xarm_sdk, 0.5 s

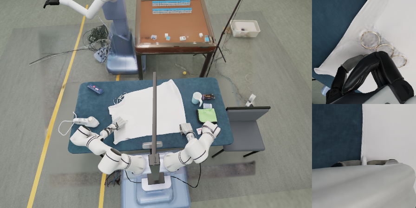R 278 -237 3, 3 47 -88, 100 6 6, 9, tips -13 99 111, -31 110 139, -28 70 86, -43 79 73, -62 80 69. L 352 286 4, -22 -4 -98, 74 -65 -14, 0, tips 13 99 105, 41 101 135, 33 78 77, 44 84 63, 57 82 49. Camera -166 0 1375, 47 -3 -88, -7 -100 -1
right.set_servo_cartesian([277.6, -237.3, 2.8, 176.1, -27.9, 95.1])
right.set_gripper_position(69)
right.move_thumb(-13.4, 99.3, 110.5)
right.move_index(-30.5, 110.0, 138.8)
right.move_middle(-27.6, 70.0, 85.8)
right.move_ring(-43.3, 79.1, 73.4)
right.move_little(-62.0, 79.8, 68.8)
left.set_servo_cartesian([352.2, 285.8, 3.6, -171.9, 9.9, 50.2])
left.set_gripper_position(0)
left.move_thumb(13.2, 98.7, 104.5)
left.move_index(41.0, 101.1, 134.6)
left.move_middle(32.9, 78.5, 77.1)
left.move_ring(43.9, 84.5, 63.2)
left.move_little(56.7, 81.9, 49.1)

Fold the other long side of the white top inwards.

right.set_servo_cartesian([288.5, -233.3, 77.7, 167.6, -18.3, 100.6])
right.set_gripper_position(0)
right.move_thumb(-13.5, 99.1, 110.9)
right.move_index(-30.5, 110.1, 138.9)
left.set_servo_cartesian([352.2, 285.6, 3.3, -171.9, 10.0, 50.2])
left.move_thumb(13.3, 98.7, 104.8)
left.move_index(40.9, 100.7, 134.3)
left.move_little(56.7, 81.9, 49.0)
